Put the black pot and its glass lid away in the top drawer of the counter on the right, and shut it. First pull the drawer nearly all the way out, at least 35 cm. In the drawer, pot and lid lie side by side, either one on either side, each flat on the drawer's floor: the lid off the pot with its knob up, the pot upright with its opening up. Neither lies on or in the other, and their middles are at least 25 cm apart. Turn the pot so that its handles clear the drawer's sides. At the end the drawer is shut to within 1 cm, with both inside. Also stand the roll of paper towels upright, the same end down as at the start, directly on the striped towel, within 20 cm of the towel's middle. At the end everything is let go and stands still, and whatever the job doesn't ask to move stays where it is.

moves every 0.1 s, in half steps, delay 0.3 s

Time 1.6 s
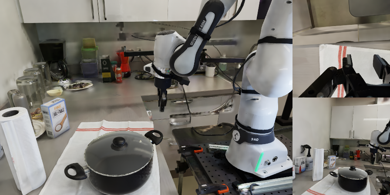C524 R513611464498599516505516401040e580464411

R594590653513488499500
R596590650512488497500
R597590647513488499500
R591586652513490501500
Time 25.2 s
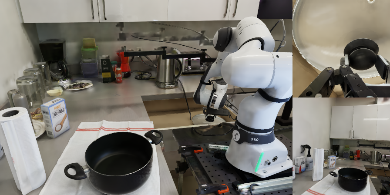C524 R611681563507592539402500518046e598536478

R499506494
R500506496
R499506494
R499506494
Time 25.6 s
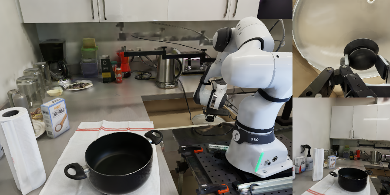C524 R610681563508592539401501517046e598536478

R499506494
R499506494
R499506494498500501516
R499504494498500501516
R499504494498500501516
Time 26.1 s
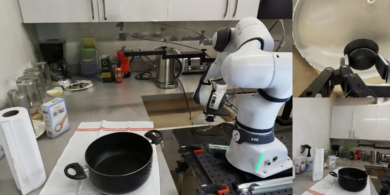C524 R611681563508592538402501518046e597536478

R502498499500500500510
R499466498
R497436493
R464406472
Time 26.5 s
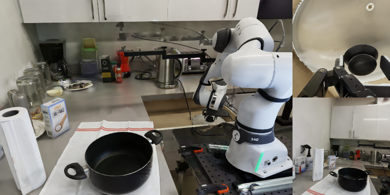C524 R610684561507593536402500518062e597536478

R429382448502496499500
R390372419502486499500
R365368398499478498500
R357372377497472499500
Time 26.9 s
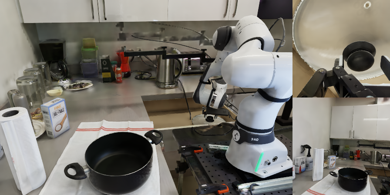C524 R608678560507593537402500518062e596530478

R360374369495468498500
R361374369495464498500
R363376372494462496500
R360378380495460498500
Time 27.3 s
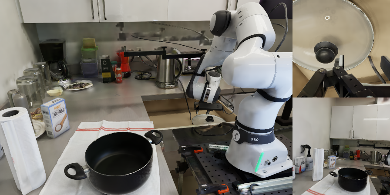C524 R586664548501593536400499506062e588514473

R357382384495458498500
R351390389491458500500
R351394395489458500500
R347398401487458501500
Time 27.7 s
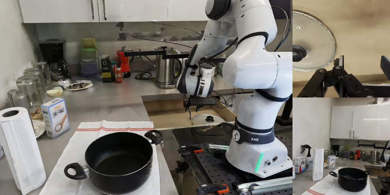C524 R562651533495595532401498488062e579499465

R348402407487460501500
R350406407487462501500
R351408404487464501500
R355412398489464500500
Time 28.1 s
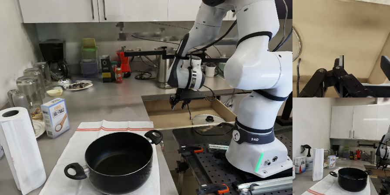C524 R540641521488596524405496470062e571488455

R361414393490464498500
R369418385492464497500
R373422381493464494500
R382426375497464493500
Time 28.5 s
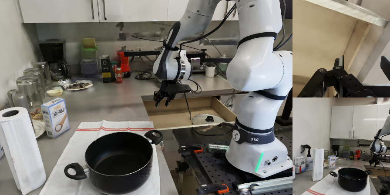C524 R515631508482598513413491452062e563480443

R387430373499464492500
R394432368500464489500
R398436363500464489500
R409438357501464488500
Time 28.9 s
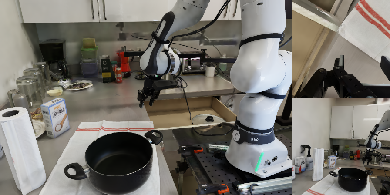C524 R490621486482598503426489434062e559475431

R415442352504464489500
R429446343506464489500
R440448339506464489500
R455452334507464490500
